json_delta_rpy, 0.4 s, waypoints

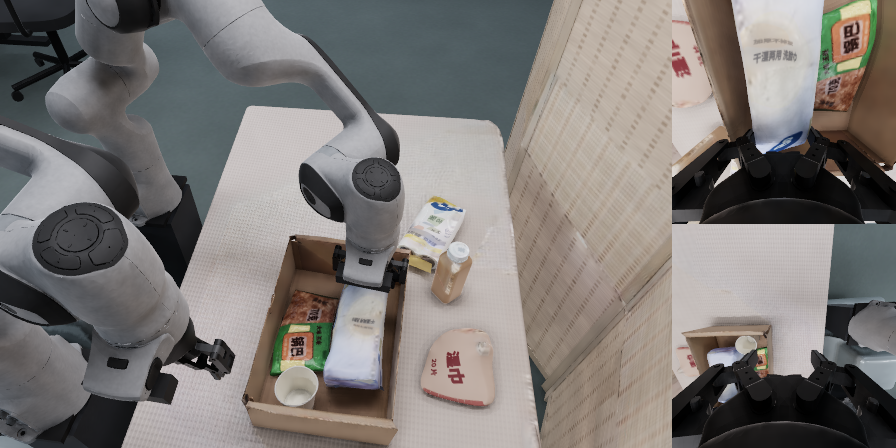R 326 -275 255, 1 11 -99, -100 4 0, 82. L 563 5 101, 1 16 -99, -99 11 1, 74. Camera 562 -532 884, -8 65 -76, 99 12 0

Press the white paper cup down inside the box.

{"right": {"position": {"x": 2.1, "y": 0.4, "z": -1.3}, "rotation": {"roll": 0.0, "pitch": 0.3, "yaw": -0.2}}, "left": {"position": {"x": -0.6, "y": -5.8, "z": -15.1}, "rotation": {"roll": 0.1, "pitch": -0.2, "yaw": -0.5}, "grip": 0.59}}
